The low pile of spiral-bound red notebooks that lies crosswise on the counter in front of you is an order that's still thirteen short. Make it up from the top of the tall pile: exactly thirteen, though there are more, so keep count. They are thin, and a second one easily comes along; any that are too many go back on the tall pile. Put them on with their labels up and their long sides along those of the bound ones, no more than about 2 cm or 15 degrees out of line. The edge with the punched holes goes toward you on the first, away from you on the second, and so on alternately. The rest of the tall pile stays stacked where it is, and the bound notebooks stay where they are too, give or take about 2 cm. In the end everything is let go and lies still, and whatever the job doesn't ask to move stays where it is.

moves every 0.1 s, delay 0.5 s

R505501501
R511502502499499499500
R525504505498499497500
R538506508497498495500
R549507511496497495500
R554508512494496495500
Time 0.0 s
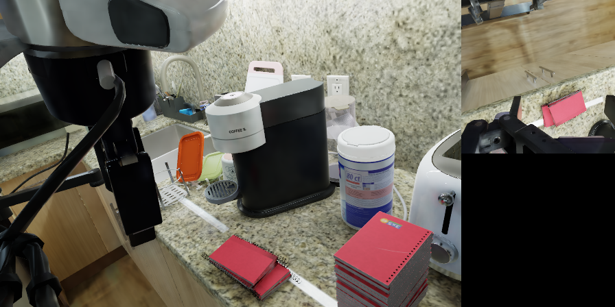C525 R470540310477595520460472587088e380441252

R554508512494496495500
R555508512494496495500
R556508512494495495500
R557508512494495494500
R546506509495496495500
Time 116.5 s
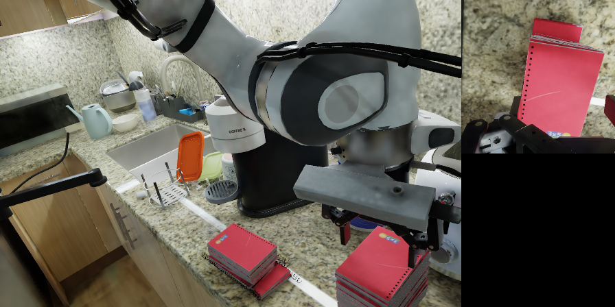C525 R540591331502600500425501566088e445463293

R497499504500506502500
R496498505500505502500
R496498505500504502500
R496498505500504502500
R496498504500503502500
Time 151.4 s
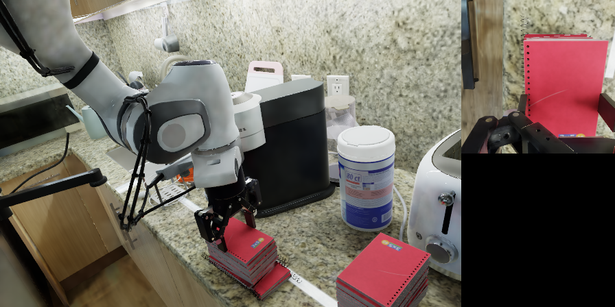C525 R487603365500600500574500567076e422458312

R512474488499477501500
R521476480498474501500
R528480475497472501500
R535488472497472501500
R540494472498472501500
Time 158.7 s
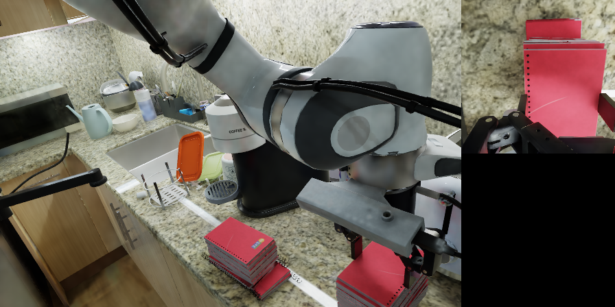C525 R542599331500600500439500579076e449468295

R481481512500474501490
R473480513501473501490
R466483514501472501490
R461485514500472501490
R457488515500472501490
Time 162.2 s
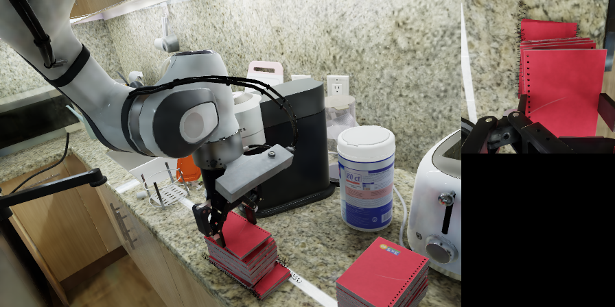C525 R488600365499600499422499437076e434456297

hold
hold
hold
hold
hold
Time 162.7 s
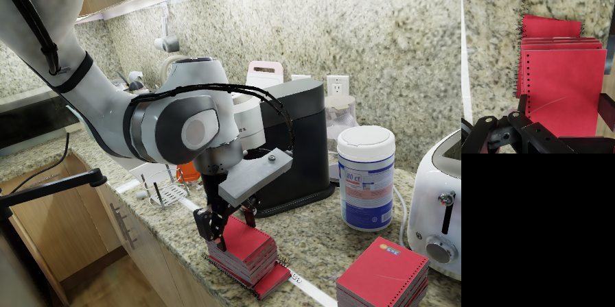C525 R487602365499600499425499434076e435457298

hold
hold
hold
hold
R500498500500500500514
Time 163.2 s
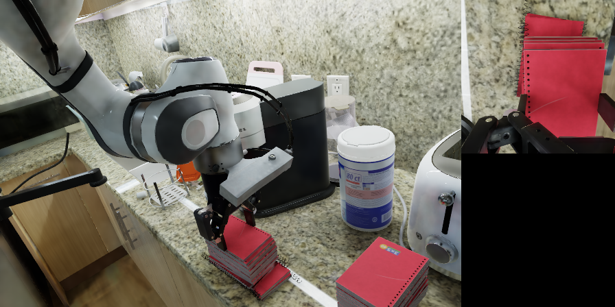C525 R487602365499600500426500432076e435457297

R500496500500500500512
R501491499500505500512
R502487498499510500506
R506481496499517500500
R509478493499523500500
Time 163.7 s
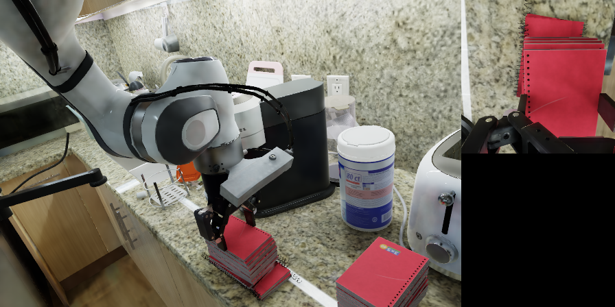C525 R487602365499600500426500432076e435457297

R515477488499527501500
R519478483498529501500
R524482480498530502500
R527486479498530502500
R531490478498530502500
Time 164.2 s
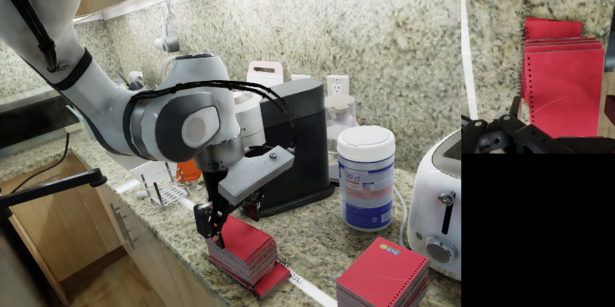C525 R488601365500600501423500436088e435457297

R534493478498530502500
R536495477498530503500
R539496478499530503500
R541498479499530503500
R542500480499529503500
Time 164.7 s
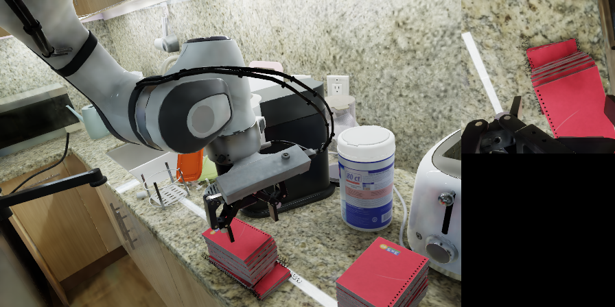C525 R497596359501600502406502467087e434455294

R530502488499522503500
R530502488499522504500
R532502487499524504500
R526501491499519504500
R529501489499521503500
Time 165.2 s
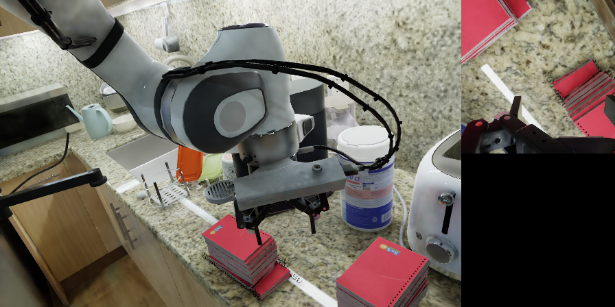C525 R511593348502600501400502500087e436455292

R532502488499523503500
R534503486499527503500
R534504486499527503500
R527505491499521504500
R522505494500520504500
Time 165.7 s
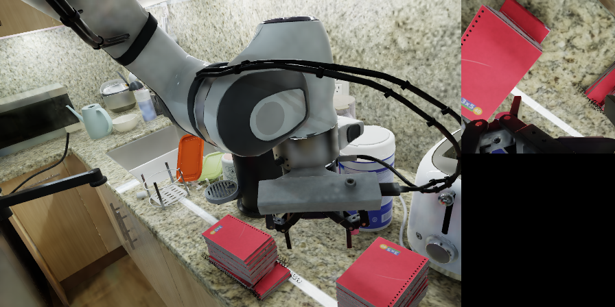C525 R523594341502600501403502524087e440458292

R519505497500519503500
R517504498500519503500
R513503499499515503500
R512503500499515503500
R510502501499515503500
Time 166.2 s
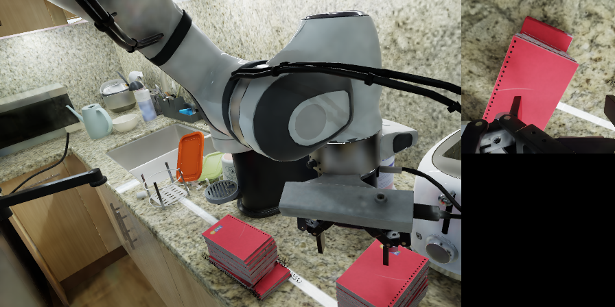C525 R533594335502600500412502547087e444461292

R510502501499516503500
R510502501499516503500
R507502503499512503500
R506502504499512503500
R505502504499513503500
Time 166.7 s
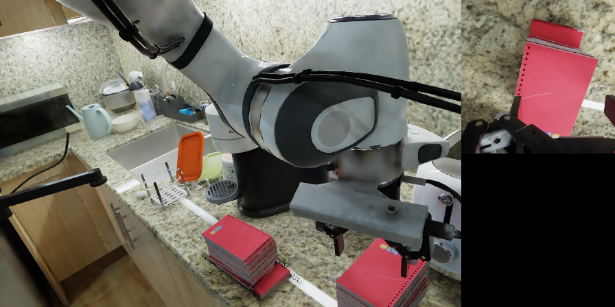C525 R538596332502600501422502562087e447464292

R504501505499511503500
R503500505499508503500
R501499506499506503500
R501499507499504503500
R500499507499504503500
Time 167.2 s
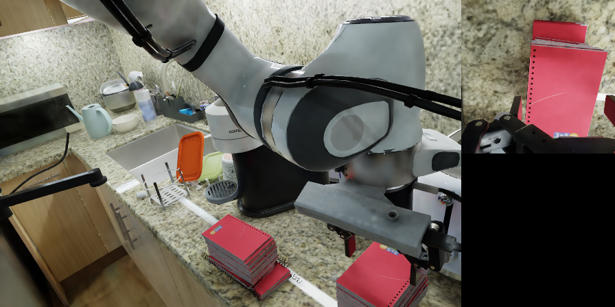C525 R541597330502600501432501574087e448466292

R500499506499503503500
R501499506499503502500
R501500504
hold
hold
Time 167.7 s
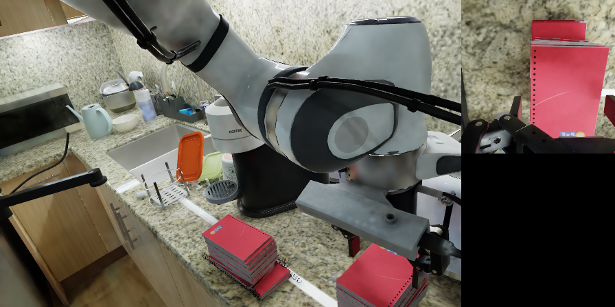C525 R542597329502600501437500577087e449466293

R500501498
R500500498
hold
hold
hold
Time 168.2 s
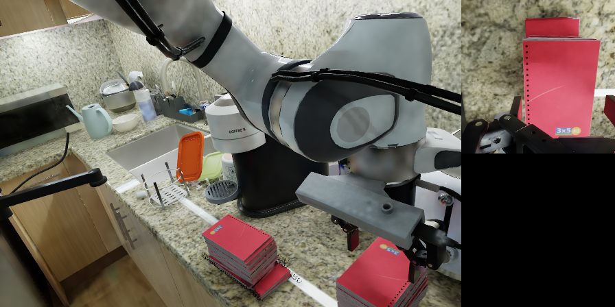C525 R542597332500600500439500579087e449468295

R499503500
R500506501
R500508501
R500510501
R501508501
R502506502
R503504502
R504503502
R504502502
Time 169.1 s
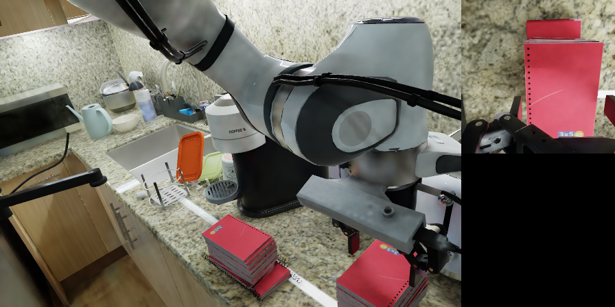C525 R542598331499600499439500579087e449468295

R504502502
R504502502
R503502502
R502501502
R501501501
R500500501500499500479
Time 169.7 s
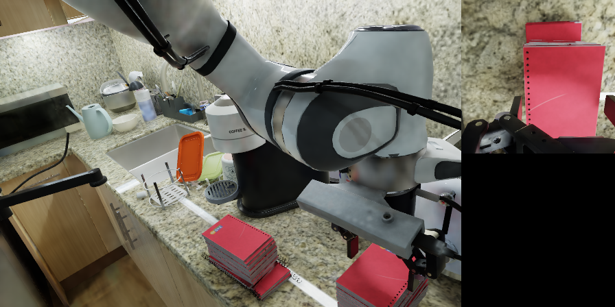C525 R541600331498600499439500579087e450469295

R500500501500499500479
R500500500500499500481
R500500499500499500490
R500498499500499500460
R500496499500499500460
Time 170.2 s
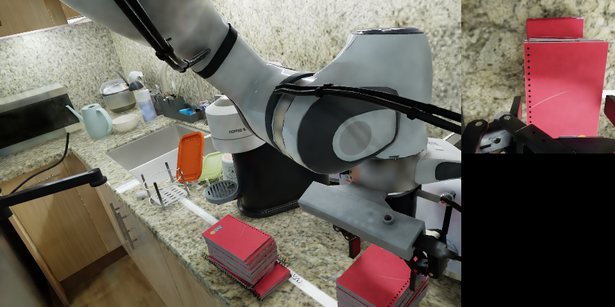C525 R542600331500600500439500579086e450469295

R498492500500504500460
R496488501500509500490
R489485505500518500490
R481481508500524501490
R470481513499527501490
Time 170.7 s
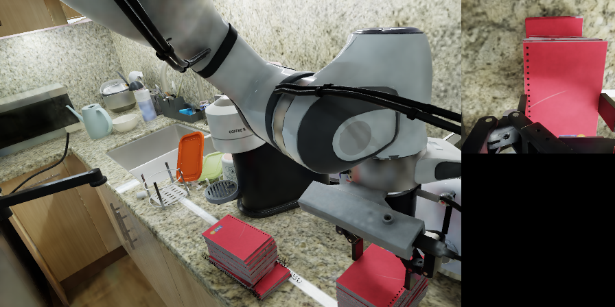C525 R542600331500600500439500579076e450469295

R460482515498529501490
R450485517498529501490
R445488517498529501490
R455489510498522501490
R456491509499521500490
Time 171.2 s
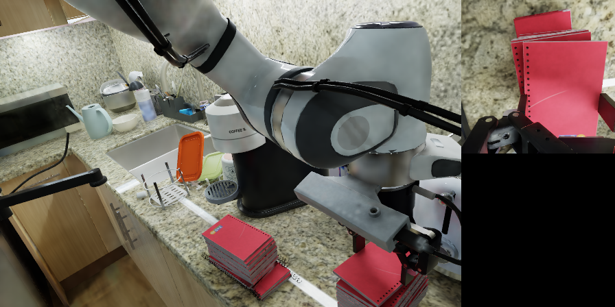C525 R543599333500600501449499586076e450469295

R456491509499523500490
R460492506499520500490
R455492510499521500490
R453491512499522499490
R456491510499520499490
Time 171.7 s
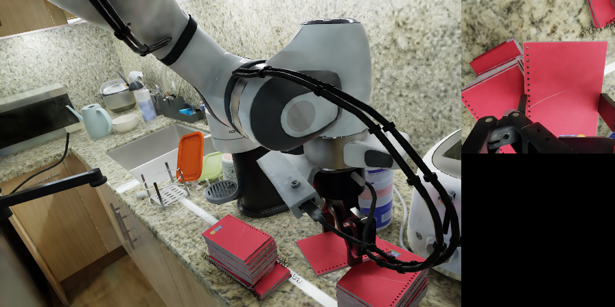C525 R530596344499600501482499598076e442464300

R453491511499521499490
R452491512500523500490
R458492508500521500490
R456492509500522500490
R455493510500524500490
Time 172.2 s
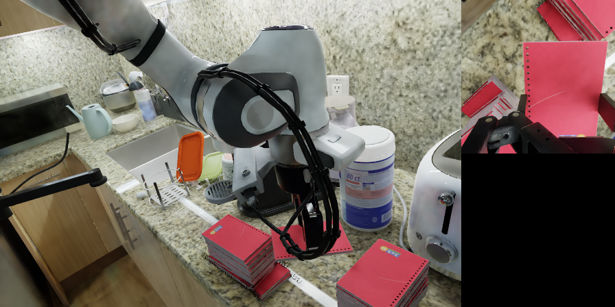C525 R518597351499600500506500600076e436461303

R462493506499520499490
R463495506499521499490
R467497504500521500490
R470498501500520500490
R473499500500520500490
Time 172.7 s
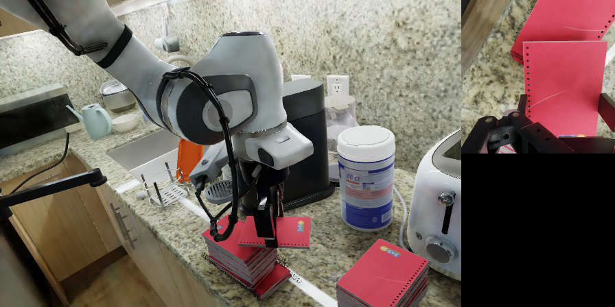C525 R505596359499600500531500595076e430458306

R476500498500519500490
R479499497500518500490
R481499496499515500490
R486498495499511500490
R488500494499511500490
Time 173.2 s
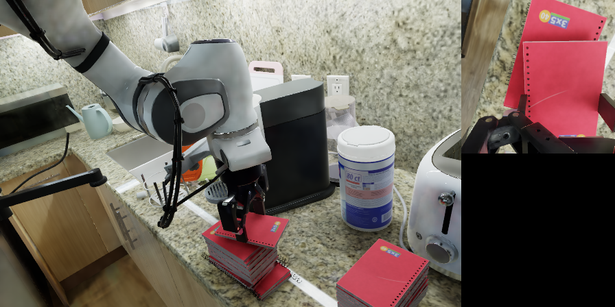C525 R495598365499600500552500585076e425457308

R489502494500511500490
R489504494500511499490
R491505493499509499490
R492505493499506499490
R493503493499504500490
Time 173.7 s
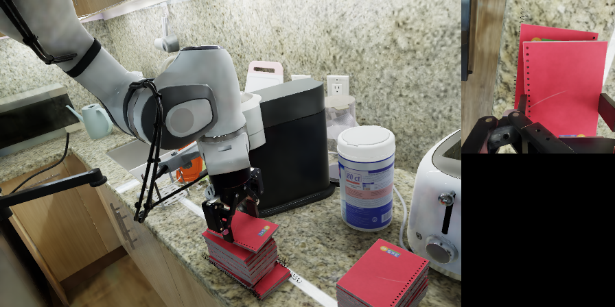C525 R491599367499600500565500576076e423457309

R494502493499503500490
R494500493
R495500494
R495499494
R495499495
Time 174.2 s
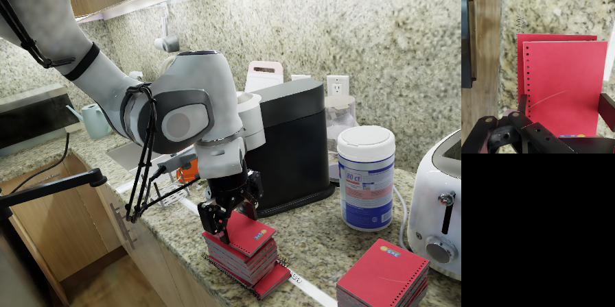C525 R489600367500600500572500570076e422457310

R495499496
R496498498
R497497498
R498497498
R498497499
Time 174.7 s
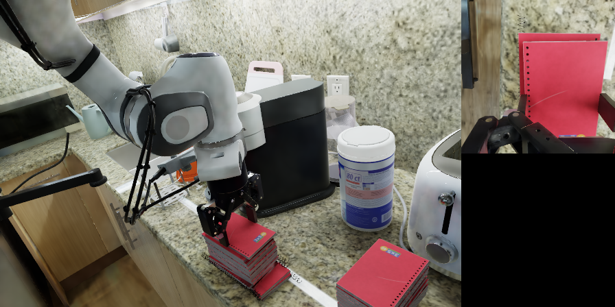C525 R489601366500600500573500568076e422457311

R499497499
R500498500
hold
hold
hold
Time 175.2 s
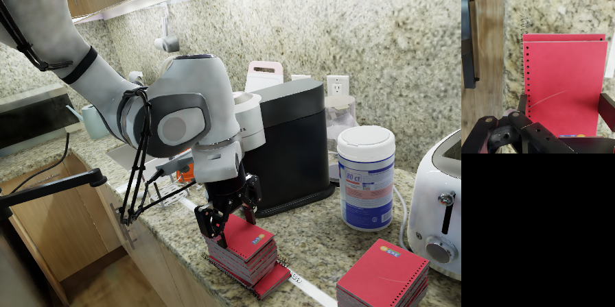C525 R488601365500600499574501568076e421457311

hold
hold
R500498500500500500514
R500496500500500500512
R502491499500495500512
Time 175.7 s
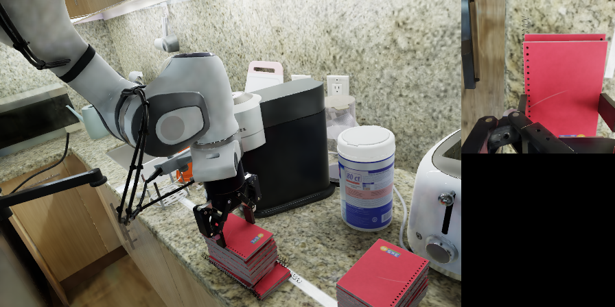C525 R487601365500600500574500568076e421457310

R503487498500490500507
R509485493500481500500
R515484487499475500500
R523488480498472501500
R529491475498470501500
R534495473498470502500
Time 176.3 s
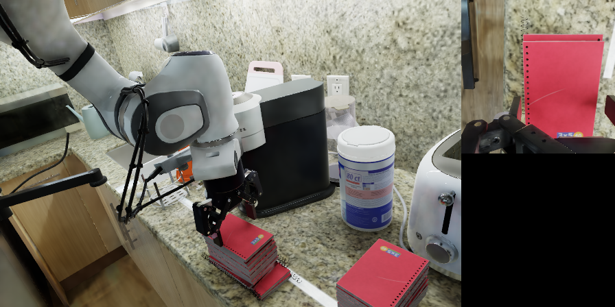C525 R488600366500600500573500568088e421456310

R539498474498469502500
R530499483498477502500
R532500484498478502500
R534502484498477502500
R532504487497479501500
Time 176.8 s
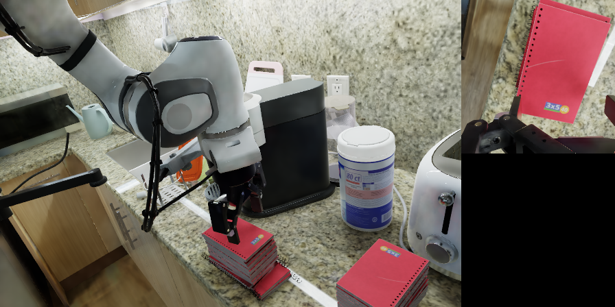C525 R495595361502600502551498586088e422454306

R537506483497478501500
R541508482497477501500
R537509484497479502500
R541509482497478502500
R543509481497476502500
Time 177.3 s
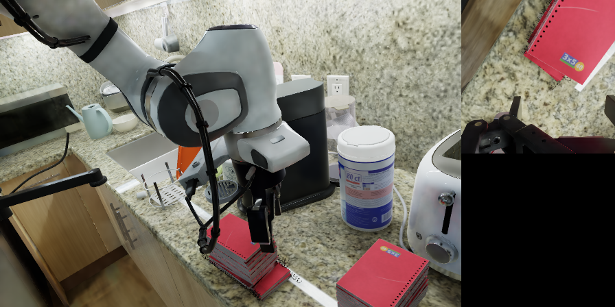C525 R505593353501600502527498596088e427454302

R538508485498479502500
R540509484498477502500
R541511483498476502500
R535511487498479502500
R533513488498479502500
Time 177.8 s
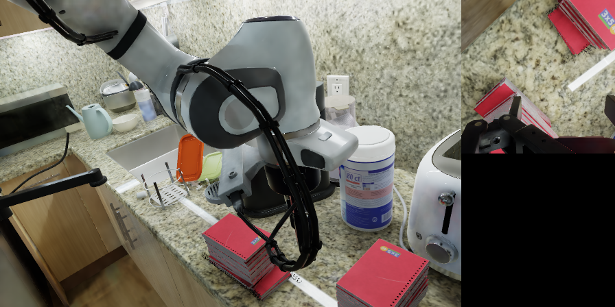C525 R518593344501600502501498600088e433457300

R530514490497480502500
R527513491497481502500
R523512494498484502500
R520512495498485502500
R518512495498485502500
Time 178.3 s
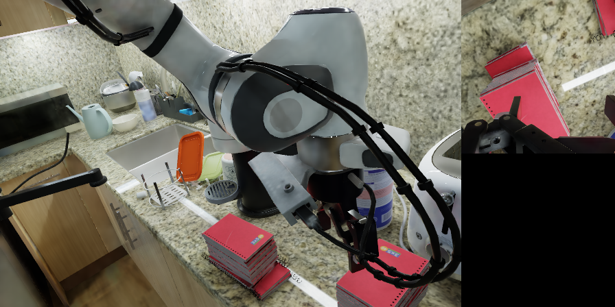C525 R530593337501600502476498597088e439460297

R517512496498485502500
R516511496498486502500
R516511496498487502500
R515511496498486502500
R515512496498484502500
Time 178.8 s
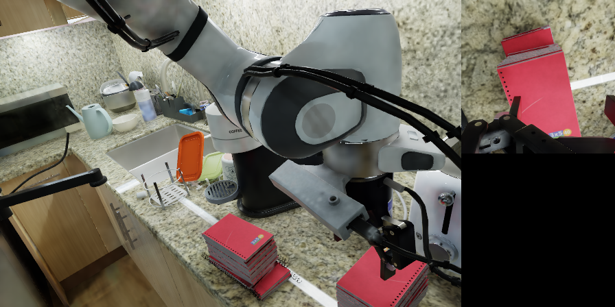C525 R536595333501600501459499591088e444463296

R512511497499488502500
R510510499499491502500
R508509500499495502500
R507508501498496501500
R507508501498497501500
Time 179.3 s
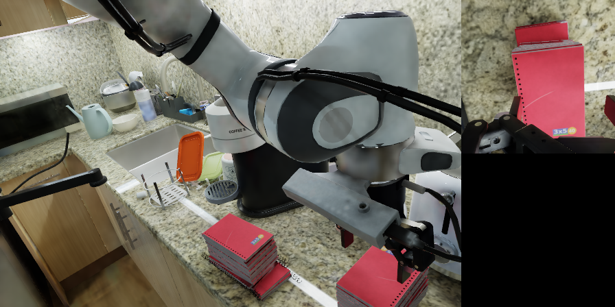C525 R540596332501600501446500584088e446465295

R507508501498497501500
R506507500499498501500
R505505500
R504503499
hold
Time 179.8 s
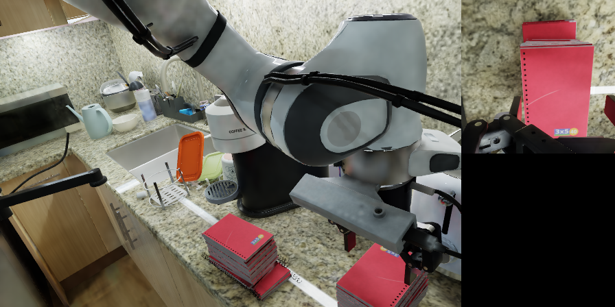C525 R541597331501600501440500580088e448466294

hold
R498498501
R498498501
R498498500
R498498499
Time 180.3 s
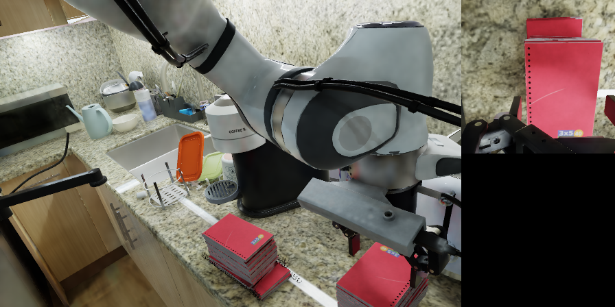C525 R542599331500600500439500579088e450468295

R498498499
R498498499
R498498499
R498498499
R499502499
R499505500
R499507500
R499509500
R499510500
R499510500
R500509500
R500508501
R501507501
R501506501
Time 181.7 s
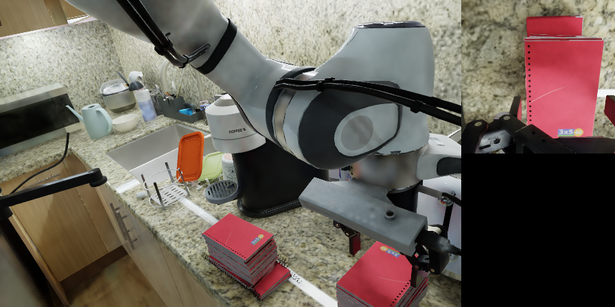C525 R543599331500600500439500579088e450469295

R502504501
R503503502
R503501502
R502500501
R501500501500500500478
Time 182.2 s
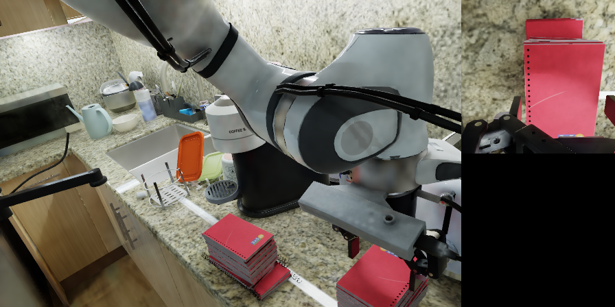C525 R542601331499600500439500579088e451469295

R500500501500500500478
R500500501500500500480
R500500501500500500490
R500498501500500500460
R500496501500500500460
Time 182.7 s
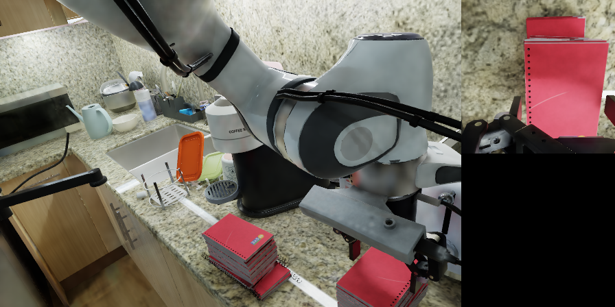C525 R542602331500600500439500579087e451470295

R499492501500495500460
R498488502500490500490
R494483504500483500490
R489478505500478500490
R482476507500475501490
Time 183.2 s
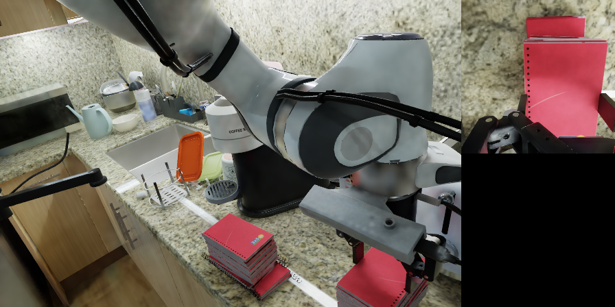C525 R543602331500600500439500579076e451470295

R474476507499474501490
R465480508499473502490
R460483508499472502490
R455487510499472502490
R453489511499472501490
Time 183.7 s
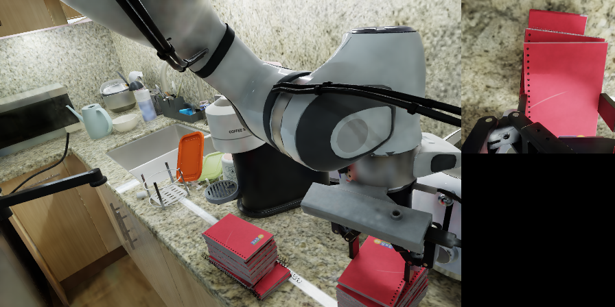C525 R542599334501600500427500568076e450469295

R452490512499473501490
R451491513500473500490
R464491507500480500490
R464491507500480499490
R463492508499479499490
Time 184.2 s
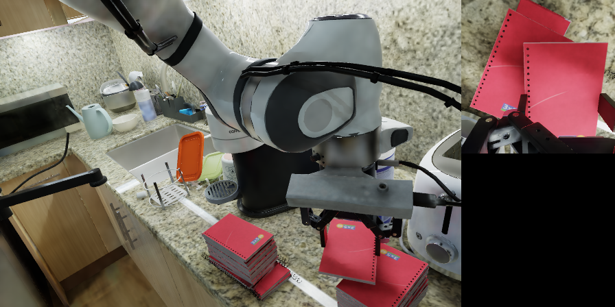C525 R532596342500600500409500541076e446464294

R469492505499483499490
R465492509499481499490
R462492511500478499490
R470492507500482499490
R467492508500481499490
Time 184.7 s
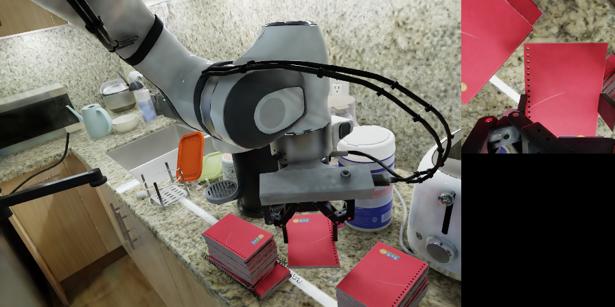C525 R518595349498600501401498513076e441460294

R466492509499479498490
R463494511499475498490
R462495512499474498490
R471495506500480499490
R476496503500481499490
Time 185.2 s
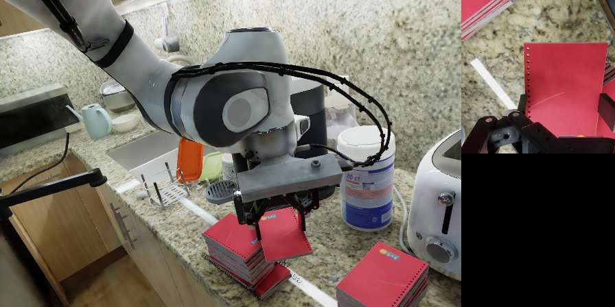C525 R507595356498600501401498490076e438458295

R481497500500482498490
R483498500500483498490
R484499499499482498490
R486499499499483499490
R489499498500484499490
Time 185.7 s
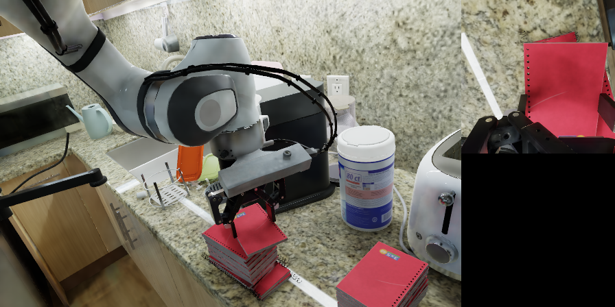C525 R495596363498600500407498464076e435456296

R491500498500486499490
R493502497500486499490
R494504497500486499490
R496503497500490499490
R498503496500493499490
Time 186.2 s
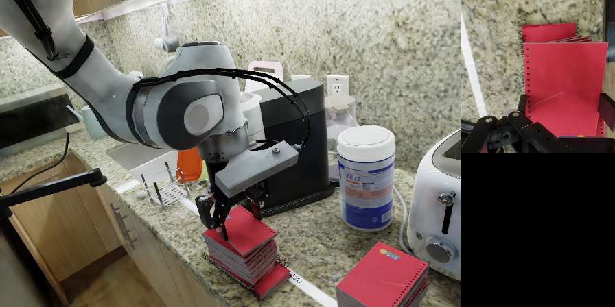C525 R490597365498600500416499446076e434456296

R499503496500496499490
R500502496
R500502496
R500501496
R500501496
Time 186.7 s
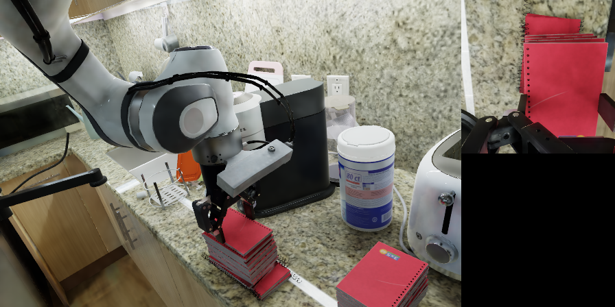C525 R487598366499600500424499435076e434456296

R500500496
R500500496
R500500496
R501499496
R501499497
R501498498
R500498499
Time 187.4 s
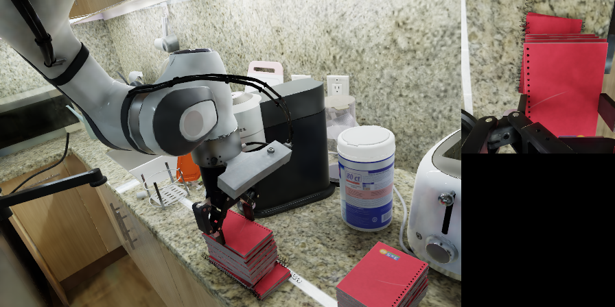C525 R487599366499600500426499433076e434456297

R499498500
R499498500
R499498500
R499498500
R500498499
